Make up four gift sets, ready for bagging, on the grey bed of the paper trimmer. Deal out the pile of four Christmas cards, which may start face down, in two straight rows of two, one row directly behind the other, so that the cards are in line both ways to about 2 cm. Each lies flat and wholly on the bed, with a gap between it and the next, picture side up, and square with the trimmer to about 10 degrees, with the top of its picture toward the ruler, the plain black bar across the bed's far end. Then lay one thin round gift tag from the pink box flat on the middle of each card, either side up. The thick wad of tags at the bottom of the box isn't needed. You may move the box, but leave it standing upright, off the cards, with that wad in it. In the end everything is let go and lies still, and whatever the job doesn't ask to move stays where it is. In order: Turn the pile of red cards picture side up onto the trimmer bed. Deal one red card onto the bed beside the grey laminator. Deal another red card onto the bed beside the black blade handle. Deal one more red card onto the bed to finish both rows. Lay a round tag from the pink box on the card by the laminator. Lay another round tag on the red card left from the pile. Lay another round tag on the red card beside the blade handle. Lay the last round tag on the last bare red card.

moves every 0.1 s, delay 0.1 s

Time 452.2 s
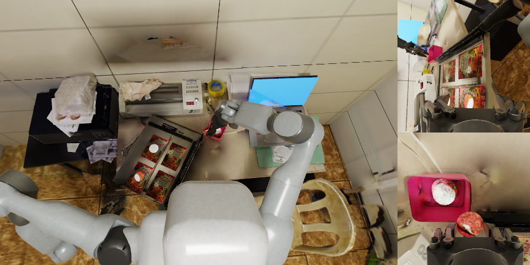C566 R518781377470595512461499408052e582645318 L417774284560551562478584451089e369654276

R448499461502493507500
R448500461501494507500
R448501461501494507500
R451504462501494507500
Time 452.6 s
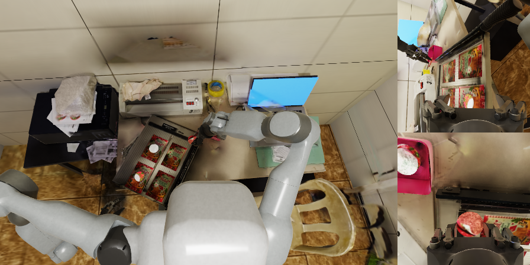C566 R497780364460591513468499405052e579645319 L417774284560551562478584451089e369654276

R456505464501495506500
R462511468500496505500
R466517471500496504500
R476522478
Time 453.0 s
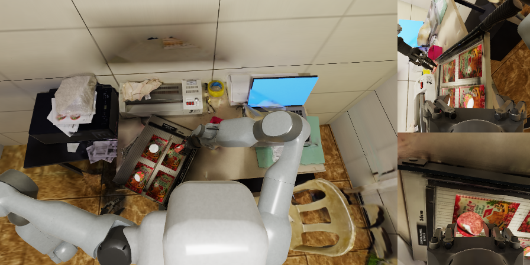C566 R479782353452587513474500403052e575649322 L417774284560551562478584451089e369654276

R482523482e494529510
R490520490e502528507
R496517495
R500510499499501500514
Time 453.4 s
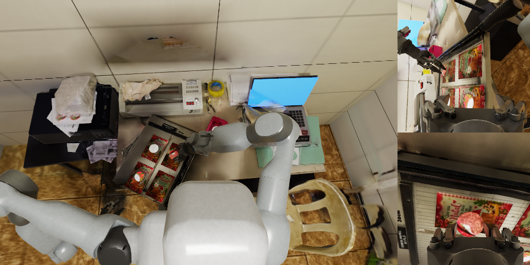C566 R473790347451586511477500403052e572657325 L417774284560551562478584451089e369654276

R500505500499501500514
R500502499500501500510
R500502499
R500501497
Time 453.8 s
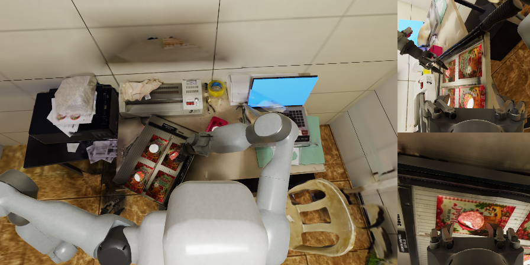C566 R473792348451586512475500403065e572659326 L417774284560551562478584451089e369654276

R500501498
hold
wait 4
R500494500
R500487500
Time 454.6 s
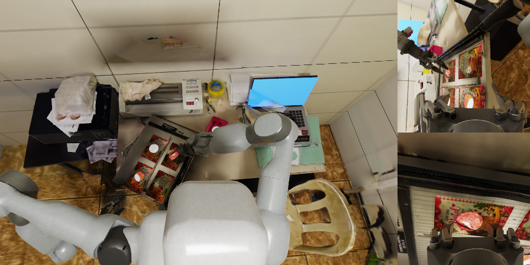C566 R473792347451586512475499403065e573659326 L417774284560551562478584451089e369654276

R508479507
R515476512e522488492
R529477522500502498500e526485489
R536477527499503497500
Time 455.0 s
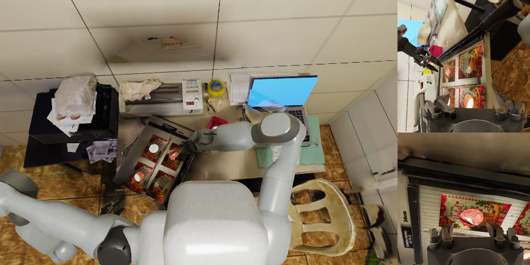C566 R478785348452587511476498403065e577655323 L417774284560551562478584451089e369654276

R544485535500505494500
R549493538499506493500
R552498537499506493500
R554498539499507492500
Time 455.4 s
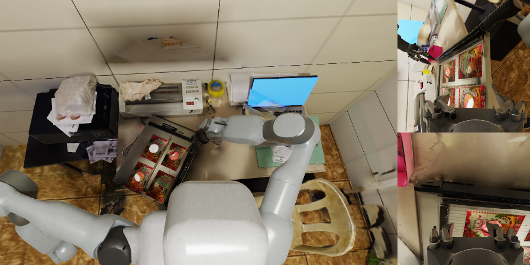C566 R495781359459591510470497405065e584649319 L417774284560551562478584451089e369654276

R554499538498507492500
R553498539499506493500
R554499538499506493500e494489498
R554499537499507492500e489490500
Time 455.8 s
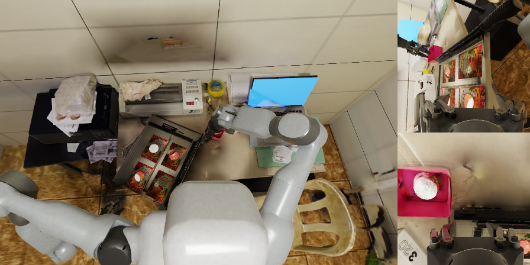C566 R517781372469595509462497408065e586647317 L417774284560551562478584451089e369654276

R547499533500505492500
R539499528499504494500
R528499520499503496500
R521500515500502497500
